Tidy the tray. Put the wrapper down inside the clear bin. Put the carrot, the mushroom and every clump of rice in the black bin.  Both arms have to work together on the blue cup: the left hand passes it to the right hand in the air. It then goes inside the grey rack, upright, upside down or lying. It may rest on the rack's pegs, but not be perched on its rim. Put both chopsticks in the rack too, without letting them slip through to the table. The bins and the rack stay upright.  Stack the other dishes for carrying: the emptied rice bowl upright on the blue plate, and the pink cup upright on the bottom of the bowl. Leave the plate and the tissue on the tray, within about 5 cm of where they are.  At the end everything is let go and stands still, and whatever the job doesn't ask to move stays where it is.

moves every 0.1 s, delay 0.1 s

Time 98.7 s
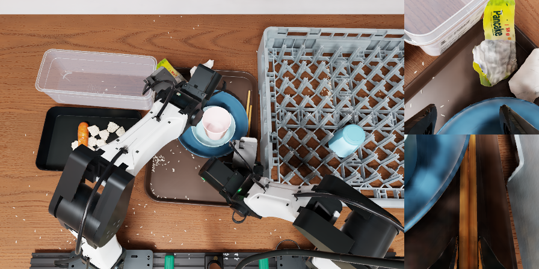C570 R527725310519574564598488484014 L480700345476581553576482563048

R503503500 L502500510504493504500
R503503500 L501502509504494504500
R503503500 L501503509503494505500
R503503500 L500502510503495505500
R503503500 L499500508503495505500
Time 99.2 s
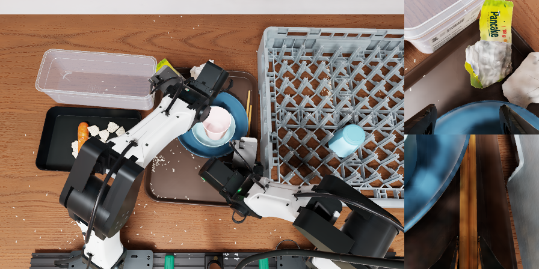C570 R527725310519574564598488484013 L482702347474581552573481566048

R503503500 L497498506503496505500
R503503500 L497497505503497505500
R503503500 L496498505503497505500
R503503500 L496498505503498505500
R502503499 L497498505503498505500
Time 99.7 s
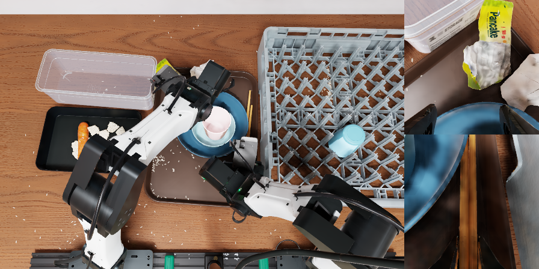C570 R527725310519574564598488484013 L482702347473581552572481566048

R502503499 L497498504502498505500
R502503499 L497498504502498505500
R502503499 L497498505503498505500
R502503499 L497498505503498505500
R502503499 L496498504502498505500
R501503499 L496498504502498505500
R501503498 L496498505503498505500
R501503498 L497498505503498505500
R501503498 L497498504502498505500
R501503498 L496498504502498505500
R501503498 L497498505503498505500
R501503499 L497498505503498505500
R501503498 L496498505503498505500
R501503498 L496498504503498505500
R501503498 L496498504502498505500
R501503498 L496498504502498506500
R501503498 L497498504503498505500
R501503498 L496498505503498505500
R501503499 L496498504502498505500
R501494497498500498490 L496498505500498504500
R500485496498500496490 L497497506497499502500
R499479490497500490490 L498497507492500498500
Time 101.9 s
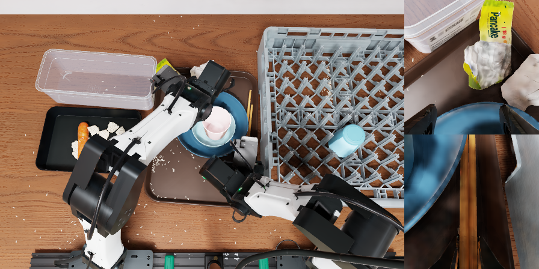C570 R528725309522575562597484484013 L482702347473582551572482566048

R496473485499500486490 L500499508488501494500
R495470484502502484490 L498506510485502491500
R492467486505503484490 L498511512484503490500
R489459496508503491490 L499522511488503493500
R484450504510502499490 L499530511493503497500
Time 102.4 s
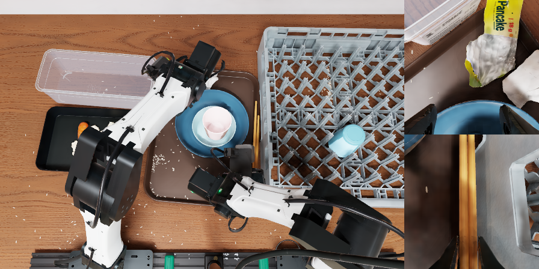C570 R533717299546572553587452490013 L482703350484592536571485569049

R483444508510501503490 L498534510496502500500
R483439509511500506490 L495532508497501502500
R484437510511500508490 L491531505497500504500
R484437510510499508490 L489530504497500505500
R485451509510499508490 L489523502497500505500
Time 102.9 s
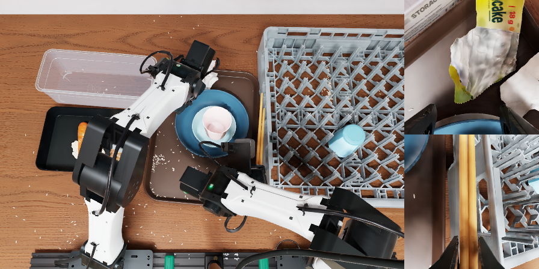C570 R532700299549570552585449487013 L483712353489593536572482568049

R497457512509497511490 L489522501497500505500
R511459514508496512490 L490521502498500504500
R519457514507495512490 L490523502497499504500
R528472513505493511490 L489521500497499505500
R532488512503492511490 L490516499497499505500
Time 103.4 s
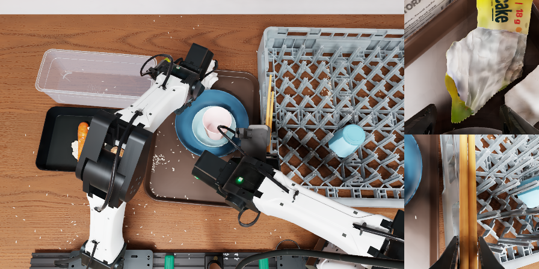C570 R537688304538572559592466483013 L483716354489593535572483567049

R537496511501490509490 L491512499498499505500
R524495506500490505490 L491511500498499505500
R522498505499488505490 L491511500498499505460
R524501509499488508490 L491511500498499505460
R531502510499488510490 L491510500498499504473
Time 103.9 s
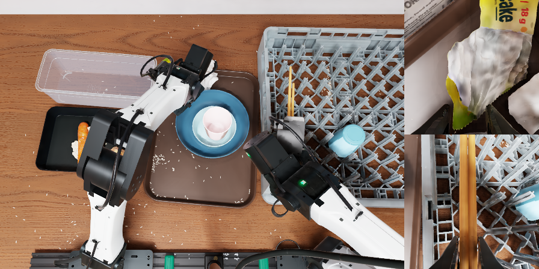C570 R553690308526575561596479484013 L483716354489593535572483568009

R517499506499487507490 L491510499498500504491
R504512503494487506490 L492509499498500504500
R498520503491488506490 L493509499498500504500
R500524503489491506490 L492509499498499504500
R496514502493492505490 L493509499498499504500
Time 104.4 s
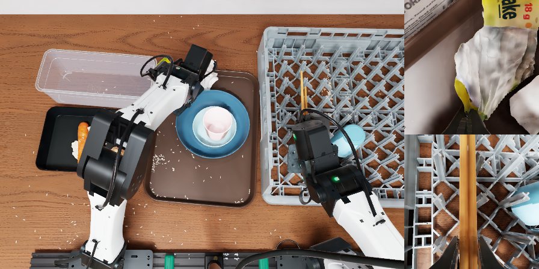C570 R562699310517583553599486492013 L482717354489593535572484567000

R492509503496493504490 L493509499498499504500
R491507504498495503490 L493508500499499504500
R493509504498497502490 L493508500499499504500
R495507503499497502490 L492509499498499504500
R496501504500498502490 L493509499498499504500
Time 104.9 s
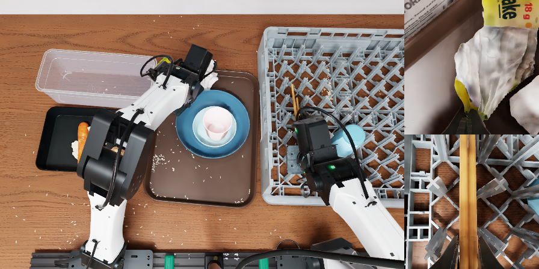C570 R561706309512588546599488496013 L482717354489593535572484567000

R496499504 L493509499498499504500
R495499505503498501490 L493508499499499504500
R496500505503498501490 L493509500499499504500
R496502504503498501490 L492509499498499504500
R496501505503498501490 L492509499498499504500
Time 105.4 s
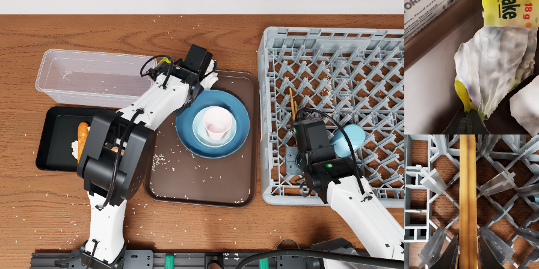C570 R561709309512589545599488497013 L482717354489593535572484567000

R496497504503498501490 L493508499498499504500
R496494505503498501490 L493509499498499504500
R496492505503498501490 L493509500499499504500
R496492506503498501490 L493509499499499504500
R496492506503498501490 L492509499498499504500
R496492506504498501490 L492509499498499504500
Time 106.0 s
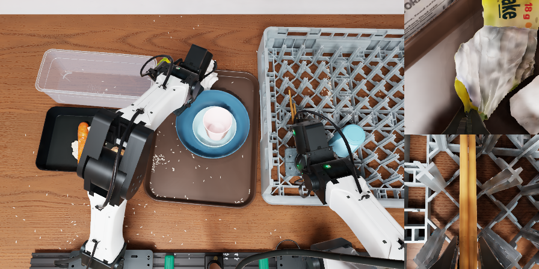C570 R561711309512589544599488497013 L482717354489593535572484567000

R496491506504498501490 L493509499498499504500
R496491506504498501490 L493509499498499504500
R496491506504498501490 L493508499499499504500
R496491506504499501490 L493509499499499504500
R496491506504499501490 L492509499498499504500
R496491505504499501490 L492509499498499504500
R496491505504498501490 L493508499499499504500
R496491506504498501490 L493508499498499504500
R496491506504498501490 L493509499498499504500
R496491506504499501490 L493508500499499504500
R496491506504499501490 L493509499498499504500
R496491506504499501490 L493509499498499504500
R496491506504498501490 L493508499499499504500
R496491506504498501490 L493508499498499504500
R496491506504499501490 L493509499498499504500
R496491505503499501490 L493508499499499504500
R496491505503499501490 L493508499498499504500
R496491505503498501490 L492509499498499504500
R496491506504498501490 L493508500499499504500
R496491505504498501514 L495499499499503504500
R496491505503499501509 L497490498499507504500
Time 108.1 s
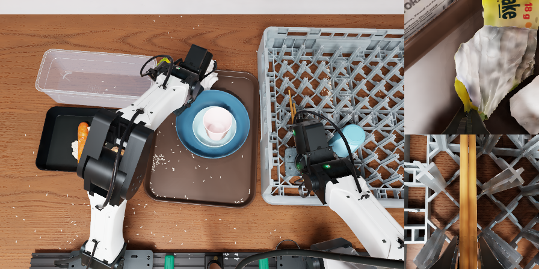C570 R561711309512589544599488497015 L482717354489593535572484567000

R496483505503499501506 L498478498499515504500
R495475505503498501500 L499465500500521503500
R495457505504498501500 L500454502501525502500
R494440509506498502500 L502446506503528502500
R494429506507498504500 L502443509504529503500
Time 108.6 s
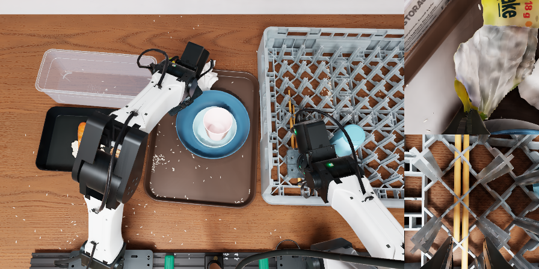C570 R562705306513591539599487498022 L482711352493595531587491549000

R494427499506498505500 L502444509503529504500
R493434489505498506540 L501446508503529505500
R493441484504498506540 L501447508503529505500
R494455486504498506527 L497449508504529506500
R494465491504499506509 L494451509504529506500
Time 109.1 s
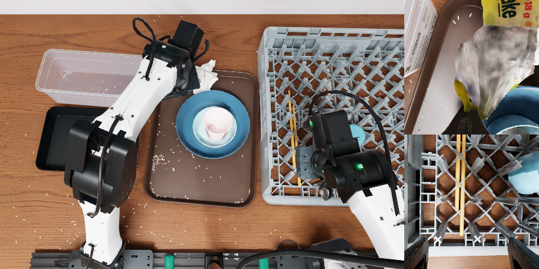C570 R562684298510593537599490499067 L482694353499596529599498513000

R494475496504499505500 L487457509504529506500
R495480501505499504500 L483461510504529507500
R495483503506500503500 L476469510504529508500
R496483503506500503500 L472474511504530508500
R497483503506500503500 L466480511504530508500
